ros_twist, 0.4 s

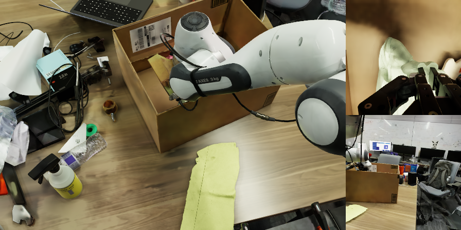R 692 201 121, 13 4 -99, 95 27 14, 12. Camera 93 372 996, 50 -11 -86, -23 -97 0

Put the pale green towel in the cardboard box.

twist: {linear: {x: 0.001, y: 0.000, z: -0.001}, angular: {x: -0.01, y: -0.02, z: 0.01}}
gripper: {position: 0.000}
